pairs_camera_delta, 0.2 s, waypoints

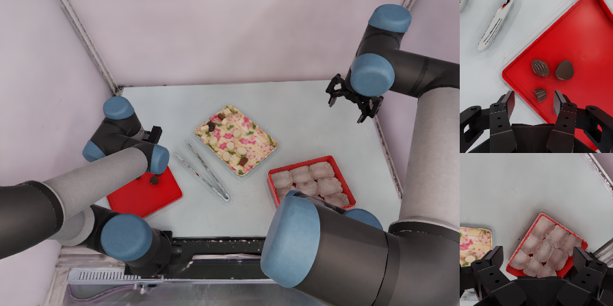R 337 -120 809, 3 53 85, 72 57 -39, 85. L -303 21 1023, 4 52 86, -20 84 -50, 50. Camera 960, -4 -51 -86

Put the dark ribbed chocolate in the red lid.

R: position x=+0 y=+0 z=+0 | L: position x=+90 y=-61 z=+29 rotation rx=+0.6 ry=+7.4 rz=+12.4 grip=+1
